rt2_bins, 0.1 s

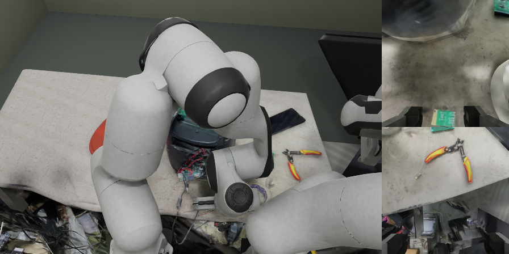R 324 -442 181, 0 0 -100, 98 -20 0, 77. L 166 -42 20, 39 9 -92, 20 -98 -1, 40. Camera -315 5 971, 64 8 -77, 12 -99 0

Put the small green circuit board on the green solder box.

0 128 128 128 128 128 128 0 128 128 127 128 128 128 122
